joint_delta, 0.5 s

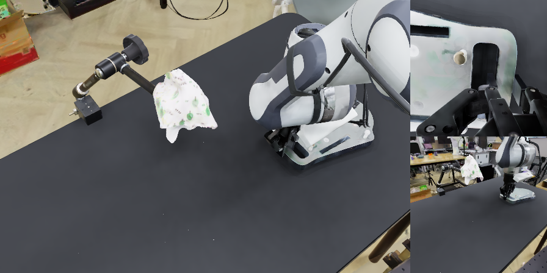R joints -21 29 1 -127 2 154 -26, 504 -178 38, -3 2 -100, -7 100 2, 22. Camera 88 295 883, 51 -31 -80, -52 -86 0

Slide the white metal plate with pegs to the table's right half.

R502519497504493534493478
